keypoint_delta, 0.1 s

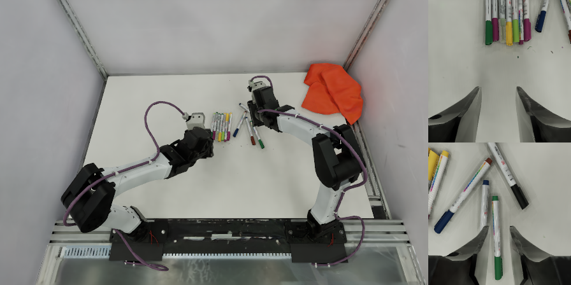R 144 868 596, -14 73 67, 97 -5 25, 23. L -60 843 462, 23 60 77, 97 -22 -12, 35. Camera 949, -3 87 49, 100 3 0

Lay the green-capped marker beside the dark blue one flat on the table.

R498501523503515481494517480 L530513486510490499520488505
